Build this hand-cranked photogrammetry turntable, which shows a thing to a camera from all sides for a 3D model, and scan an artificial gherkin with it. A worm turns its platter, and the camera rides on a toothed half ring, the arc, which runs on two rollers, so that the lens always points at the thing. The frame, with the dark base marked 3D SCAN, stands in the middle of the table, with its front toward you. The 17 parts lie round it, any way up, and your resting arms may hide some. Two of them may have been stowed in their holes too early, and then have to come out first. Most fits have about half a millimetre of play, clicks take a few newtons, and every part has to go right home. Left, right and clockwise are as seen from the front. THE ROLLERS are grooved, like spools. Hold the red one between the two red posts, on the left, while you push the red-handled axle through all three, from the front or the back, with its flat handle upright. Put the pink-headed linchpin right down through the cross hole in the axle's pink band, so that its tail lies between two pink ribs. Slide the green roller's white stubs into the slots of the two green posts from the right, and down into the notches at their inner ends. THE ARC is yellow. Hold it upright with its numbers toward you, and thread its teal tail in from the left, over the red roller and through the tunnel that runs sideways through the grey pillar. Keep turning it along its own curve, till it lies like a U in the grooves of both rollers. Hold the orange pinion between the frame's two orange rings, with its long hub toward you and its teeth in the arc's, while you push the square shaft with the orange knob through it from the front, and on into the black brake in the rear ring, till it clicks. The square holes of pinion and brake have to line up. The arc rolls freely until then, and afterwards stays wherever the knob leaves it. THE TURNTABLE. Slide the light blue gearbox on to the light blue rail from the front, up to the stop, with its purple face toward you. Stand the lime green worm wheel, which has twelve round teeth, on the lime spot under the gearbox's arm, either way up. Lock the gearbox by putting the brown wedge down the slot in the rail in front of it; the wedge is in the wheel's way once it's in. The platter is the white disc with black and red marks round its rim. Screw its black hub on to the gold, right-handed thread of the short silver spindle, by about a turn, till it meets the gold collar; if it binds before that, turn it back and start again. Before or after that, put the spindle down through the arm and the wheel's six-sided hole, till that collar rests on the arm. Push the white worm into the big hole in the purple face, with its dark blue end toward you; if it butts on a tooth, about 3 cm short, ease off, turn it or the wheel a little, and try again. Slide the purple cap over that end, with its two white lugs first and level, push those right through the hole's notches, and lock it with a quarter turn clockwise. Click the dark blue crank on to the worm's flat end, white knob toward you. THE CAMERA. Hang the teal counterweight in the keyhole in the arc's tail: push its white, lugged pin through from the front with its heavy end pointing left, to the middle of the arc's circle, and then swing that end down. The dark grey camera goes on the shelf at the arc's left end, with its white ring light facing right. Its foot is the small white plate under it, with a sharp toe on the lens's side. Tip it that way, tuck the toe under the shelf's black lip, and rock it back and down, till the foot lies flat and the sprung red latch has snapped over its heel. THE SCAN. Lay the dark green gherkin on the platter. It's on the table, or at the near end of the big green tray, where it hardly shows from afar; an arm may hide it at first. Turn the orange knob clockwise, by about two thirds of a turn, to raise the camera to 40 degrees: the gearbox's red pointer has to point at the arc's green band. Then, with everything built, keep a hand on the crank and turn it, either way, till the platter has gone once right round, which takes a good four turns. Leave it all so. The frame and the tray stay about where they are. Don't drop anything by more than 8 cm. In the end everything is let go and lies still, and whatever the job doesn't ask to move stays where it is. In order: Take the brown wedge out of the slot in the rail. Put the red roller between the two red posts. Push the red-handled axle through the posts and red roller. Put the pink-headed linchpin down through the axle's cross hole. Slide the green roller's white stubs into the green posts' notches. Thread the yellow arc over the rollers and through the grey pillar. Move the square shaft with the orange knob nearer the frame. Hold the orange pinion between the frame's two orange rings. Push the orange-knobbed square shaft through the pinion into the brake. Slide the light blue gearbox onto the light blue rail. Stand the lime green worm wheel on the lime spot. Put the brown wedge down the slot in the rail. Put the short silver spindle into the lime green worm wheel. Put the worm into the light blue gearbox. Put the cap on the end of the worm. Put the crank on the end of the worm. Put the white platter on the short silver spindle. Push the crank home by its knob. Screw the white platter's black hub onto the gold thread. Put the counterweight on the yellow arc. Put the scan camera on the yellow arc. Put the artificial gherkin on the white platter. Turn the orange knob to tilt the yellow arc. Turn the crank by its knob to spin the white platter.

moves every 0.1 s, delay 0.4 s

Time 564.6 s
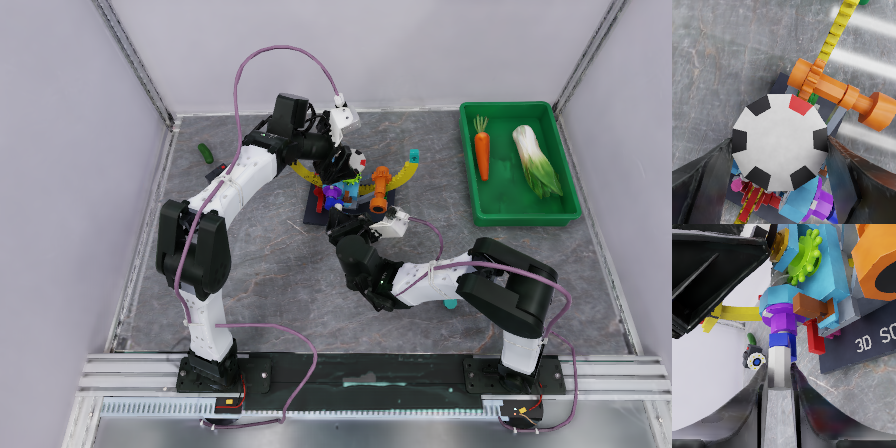C561 R494701371493513599552585493015 L502693397582550527532498405070

R502527498498498496490
R500529498498498496490
R499531498497498495490
R499534498497497494490
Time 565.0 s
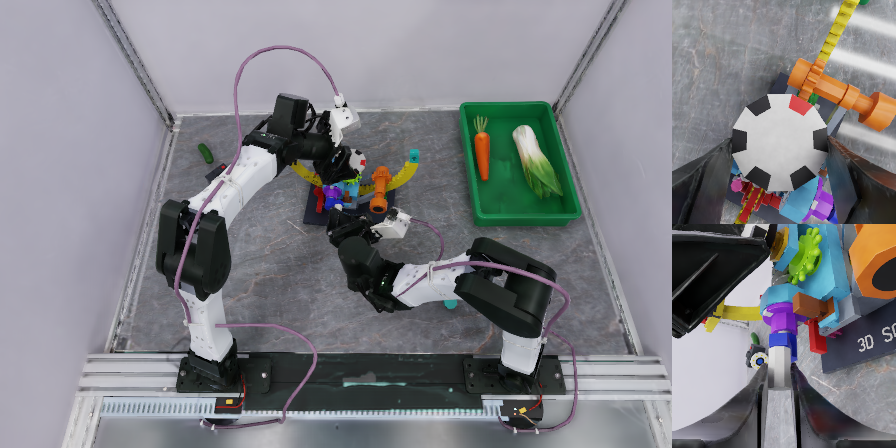C561 R494701371492512599550586494015 L502693397582550527532498405070

R500500500500500500490
R500500500500500500490
hold
hold
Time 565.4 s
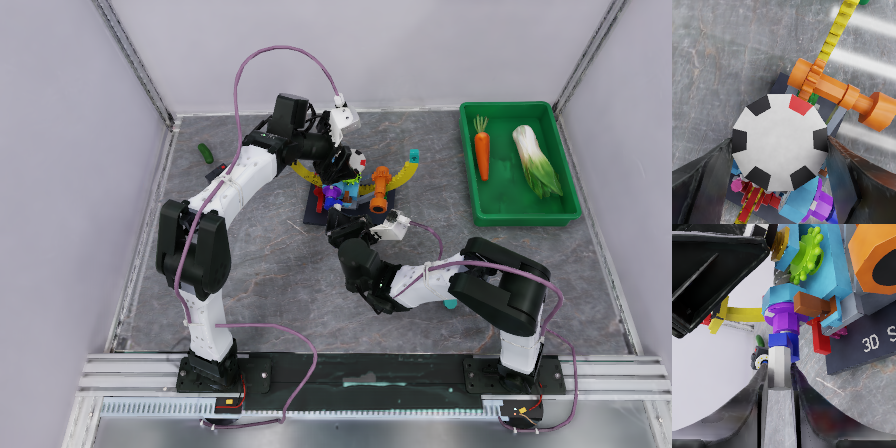C561 R493701371494509599547588495015 L502693397582550527532498405070

R500502500
R500502500
R500502500
R502505500498499497490
R504507501497499494490
R506509501496499492490
R507511502495499491490
R508511502495498490490
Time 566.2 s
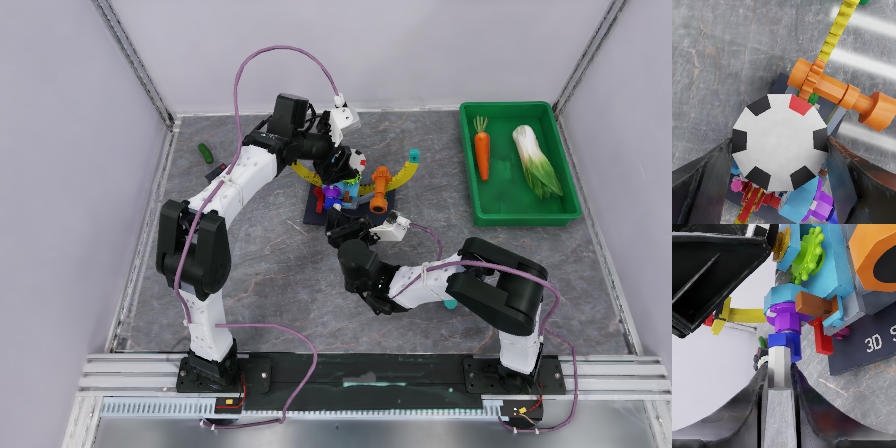C561 R493701371494509599546588495015 L502693397582550527532498405070

R508512503495498490490
R507513502496498492490
R507513502497498494490
R507514501498498495490
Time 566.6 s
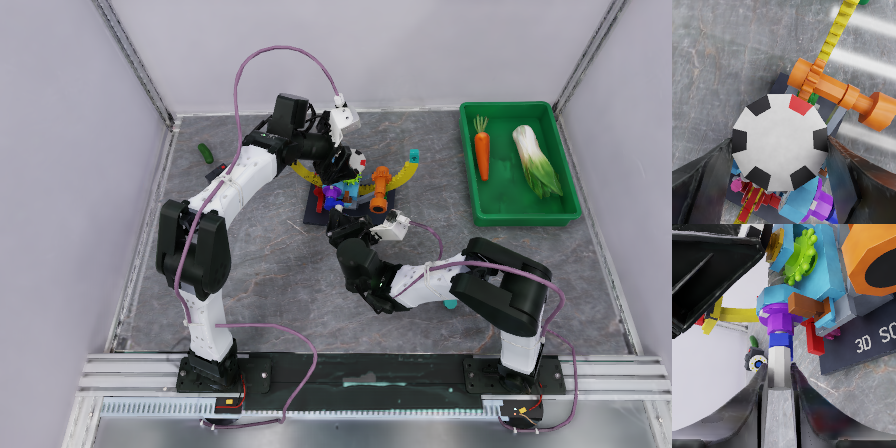C561 R494702371494513599552585492015 L501693397582550527532498405070

R507515501498498495490
R507516501498498495490
R506518500498498496490
R504520499498497496490
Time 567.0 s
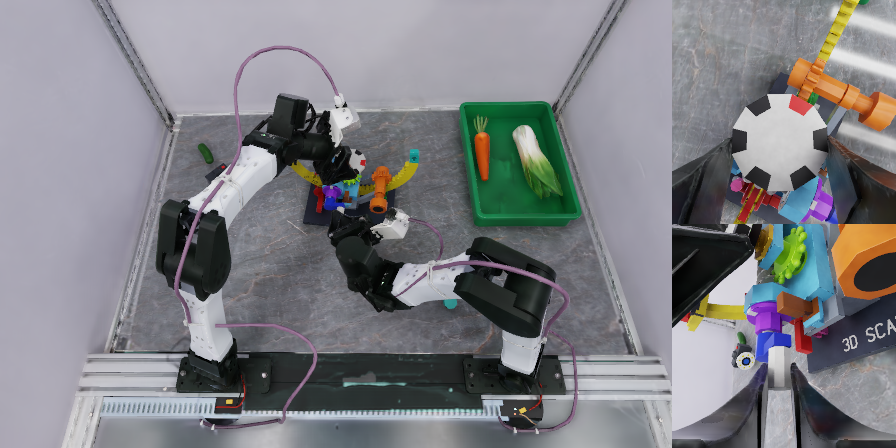C561 R495704371494515599555583491015 L501693397582550527532498405070

R503522498498497496490
R501523497498496497490
R501523497498497497490
R499525497498496497490
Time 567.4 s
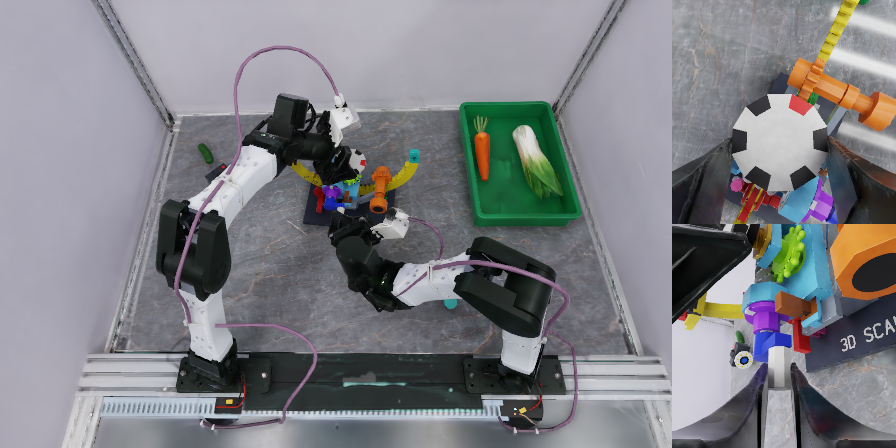C561 R495704371493516599556582491015 L501693397582550527532498405070

R497525496498496497490
R496525496499495498490
R495523496499495498490
R493521496499495499490
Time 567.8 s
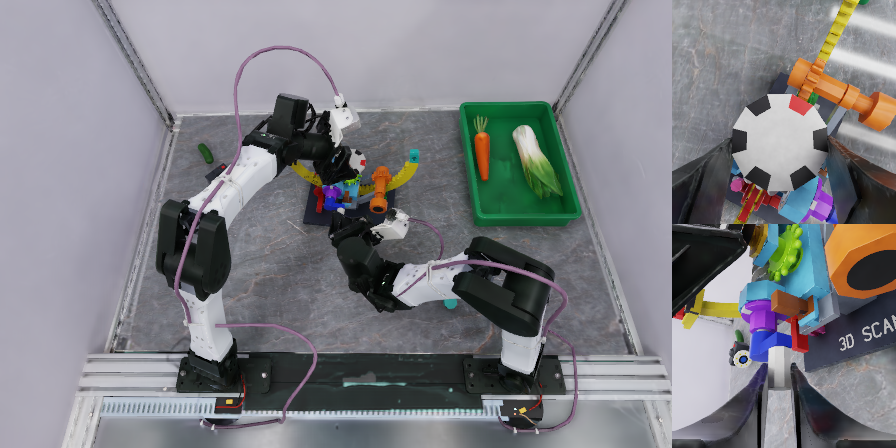C561 R495706371493516598556582491015 L501693397582550527532498405070

R492519496499495499490
R490518495500495499490
R489516495500496500490
R489513497500497500490
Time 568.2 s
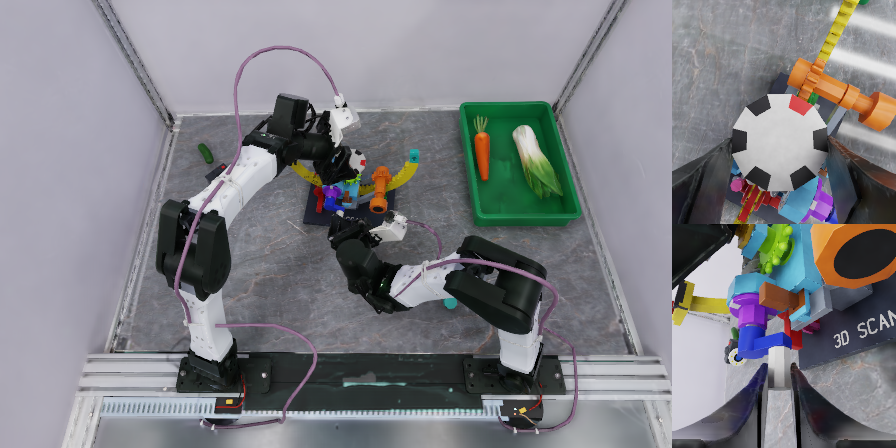C561 R494709371492516598556582491015 L501693397582550527532498405070

R489511499500498500490
R488509500500498501490
R488508501501500501490
R488506502
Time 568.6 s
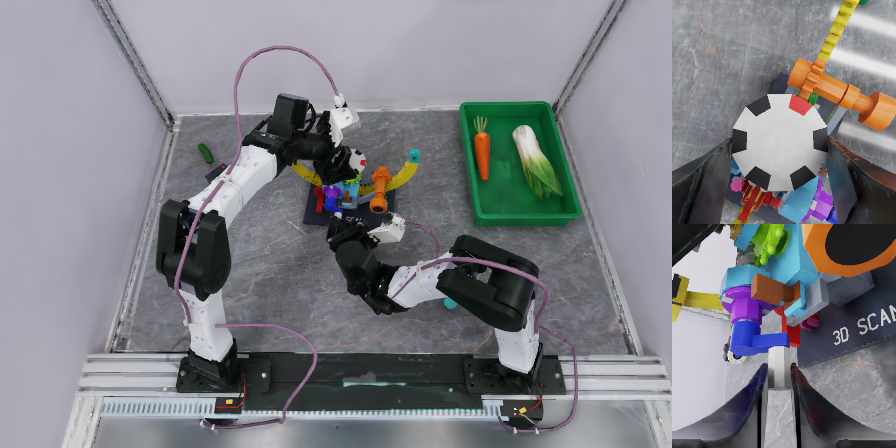C561 R493711372491516598555583492015 L501693397582550527532498405070

R489505502
R493504502
R497503501
R498503501
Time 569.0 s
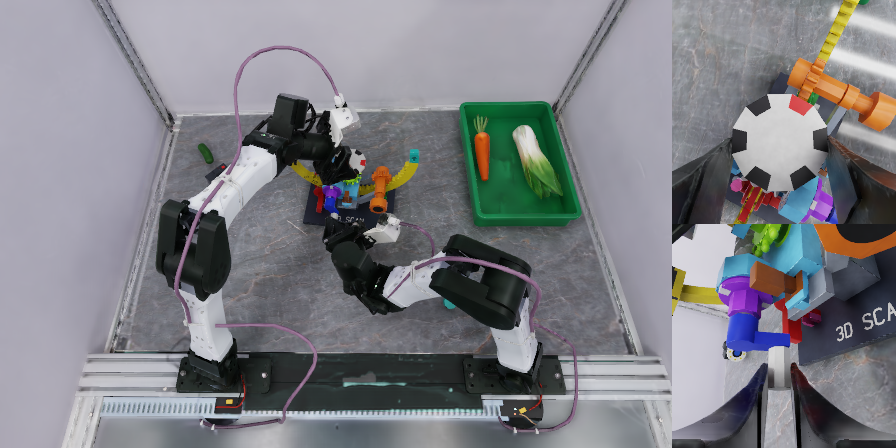C561 R490712372490516598555583492015 L501693397582550527532498405070

R498503500
R498503500
R499503500
R500503500
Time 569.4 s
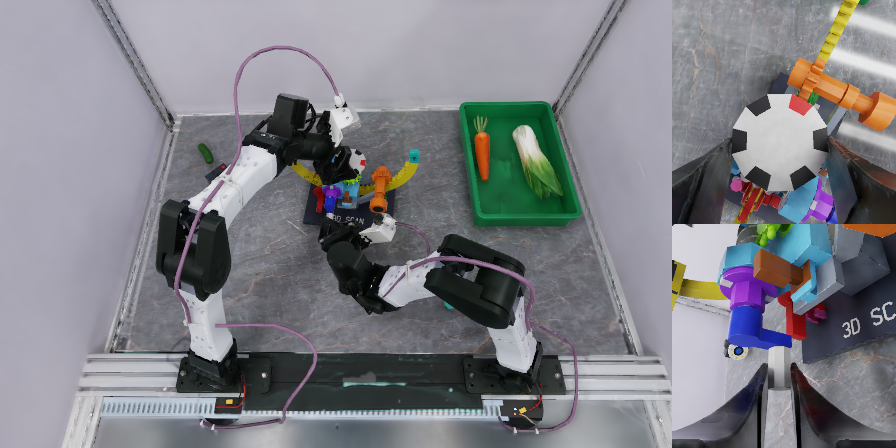C561 R488712372490516598555583492015 L501693397582550527532498405070

R501503500
R501502500
R501502500
R501502499
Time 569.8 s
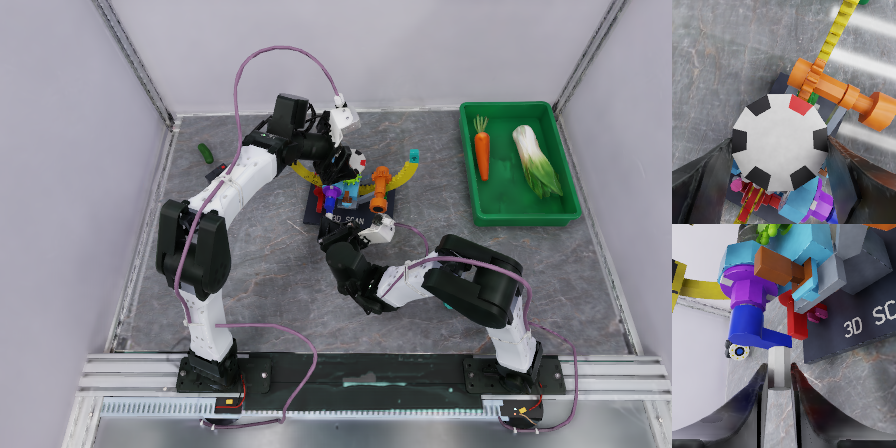C561 R488712372490515598554584493016 L501693397582550527532498405070

R500502499
R500502499
R501502499
R501502500
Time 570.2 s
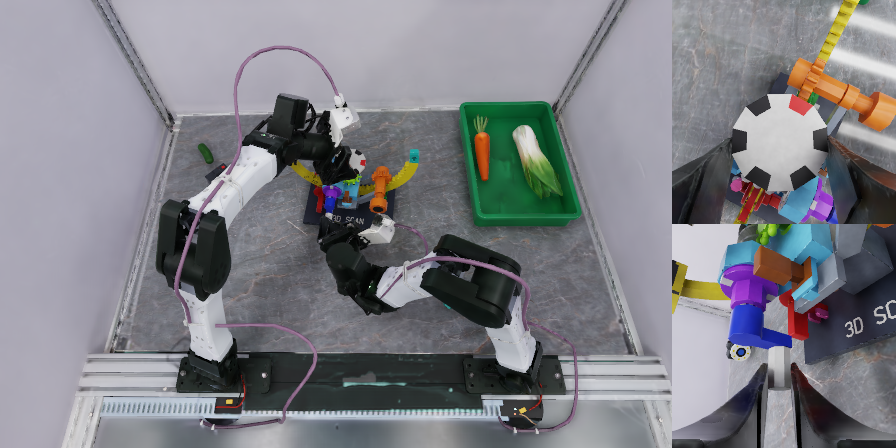C561 R488712372490514598554584493016 L501693397582550527532498405070

R501502500
R501502500
R500502499
R500502499
R500502499
R501502500
R501502500
R501502499
R500502499
R500502499
R498501499
R495500498500499501490
R493498498
R491497499500498502490
R488496498500498503490
R486495498500497503490
R484493498500497503490
R484491499500498504490
R484489499501498504490
R484488499501498504490
R485488499501499504490
R486486500501499504490
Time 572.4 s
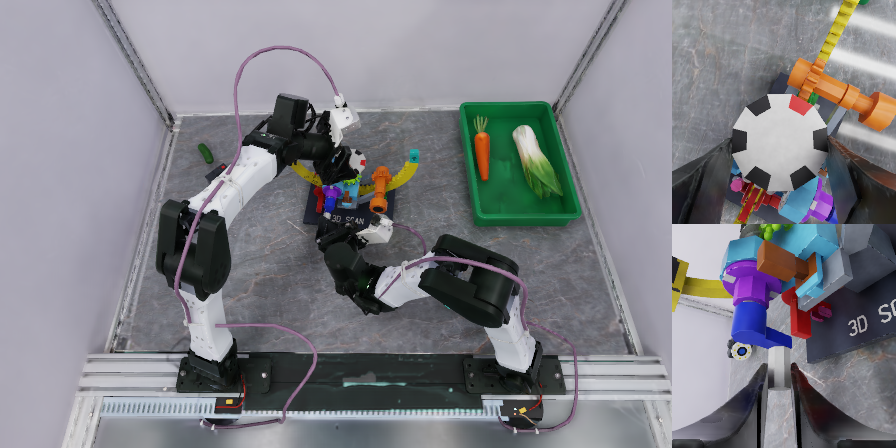C561 R486712372490514598554584493016 L501693397582550527532498405070

R487485500501500504490
R489486500500500503490
R490486501500501503490
R491486501500500503490
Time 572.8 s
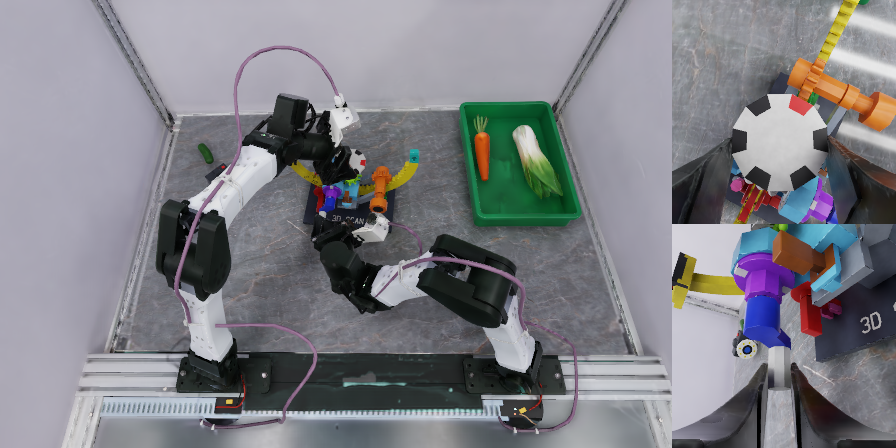C561 R483710373489513599552585494016 L501693397582550527532498405070

R491484501501500504490
R492483501501500504490
R492480502501500504490
R492478503501501505490
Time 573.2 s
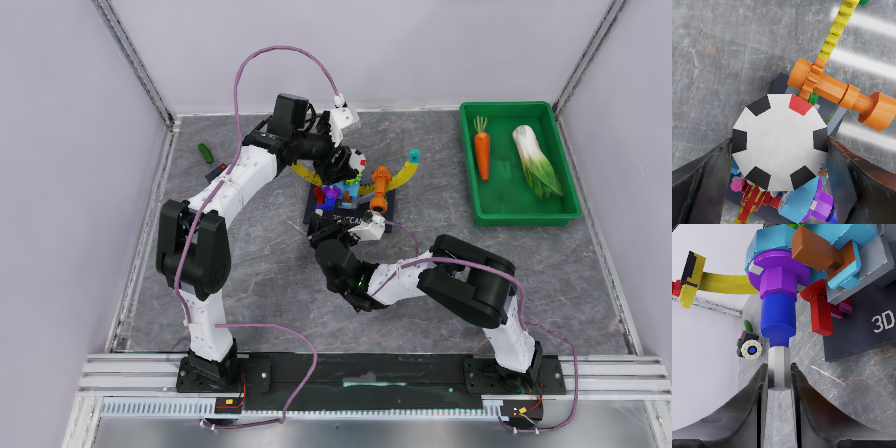C561 R482709373490513599553585494016 L501693397582550527532498405070

R492479502501500505490
R494477503501500505490
R496476504501500505490
R497474505501500505490
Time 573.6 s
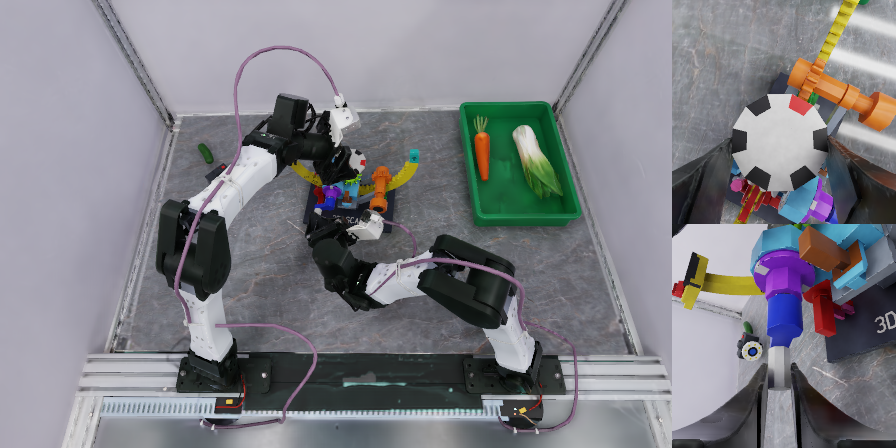C561 R482708373491513599553584493016 L501693397582550527532498405070

R498471505501501506490
R497470504502500506490
R499468504502501507490
R502467504502501507490
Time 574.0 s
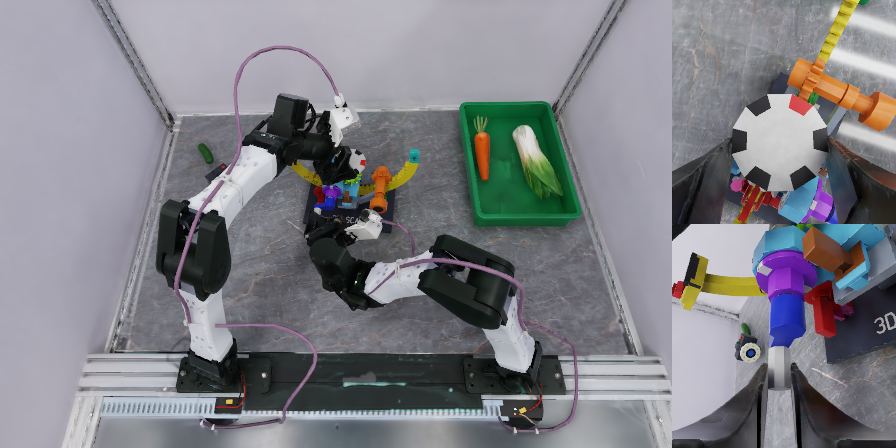C561 R481708373493514599555583492016 L501693397582550527532498405070

R504465504502502507490 L500501500
R505465505502502506490
R507468505502502506490
R510471505502503505490
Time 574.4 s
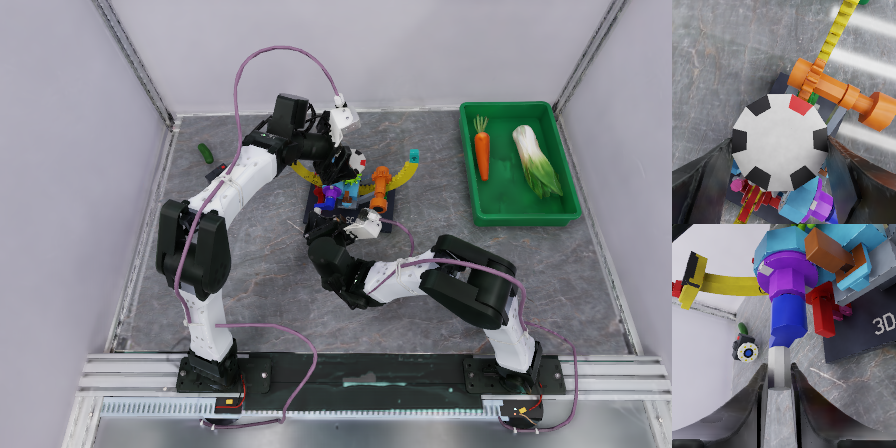C561 R482707373493515599556582492016 L501693397582550527532498405070

R513473505501503504490
R515477505501503503490
R517481504500503502490
R519485504500503502490
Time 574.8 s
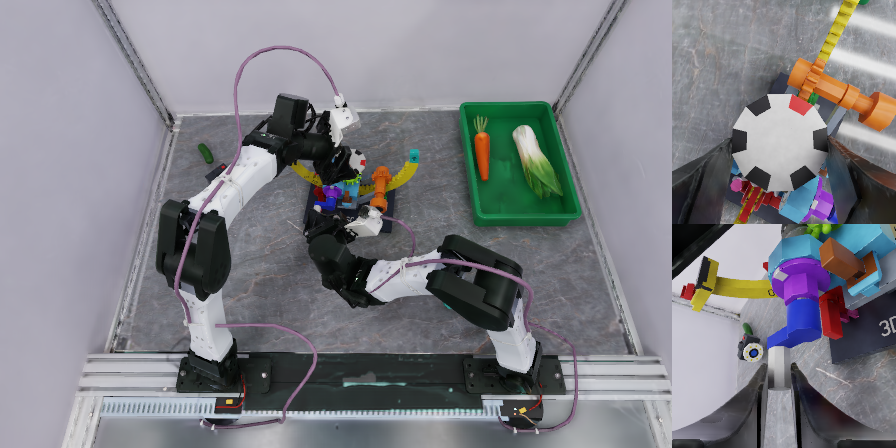C561 R482704373492514599555583492016 L501693397582550527532498405070

R520488504500503501490
R520490504500503500490
R519493505499503500490
R519496504499503499490
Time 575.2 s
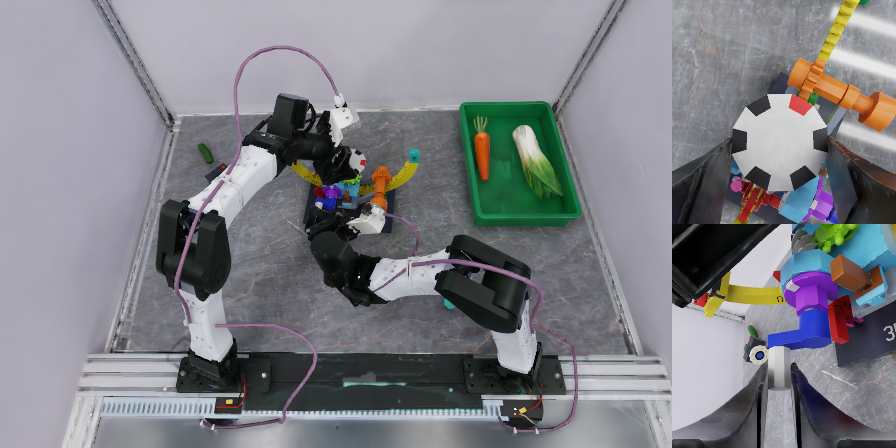C561 R483701373493514599555583492016 L502693397582550527532498405070

R519498504499503499490
R521500504499503498490
R521502504498503498490
R521504504498503497490
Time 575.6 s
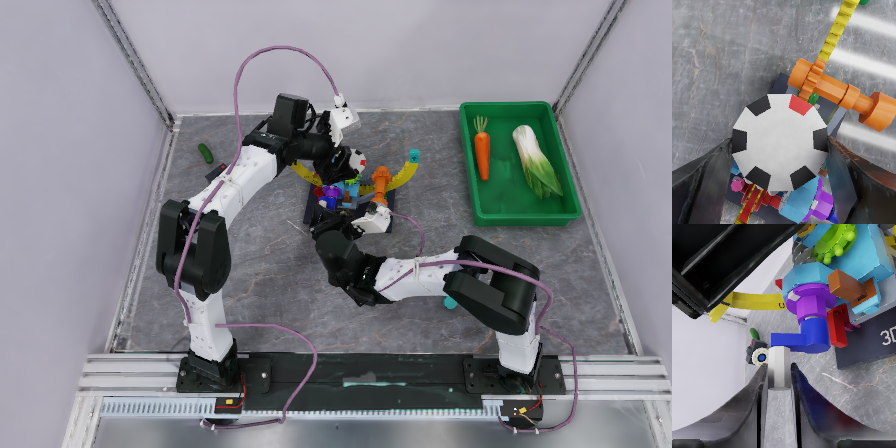C561 R485699373493514599554584493016 L502693397582550527532498405070

R520506504498502496490
R520508504498502496490
R520510503498502496490
R520512503497502495490
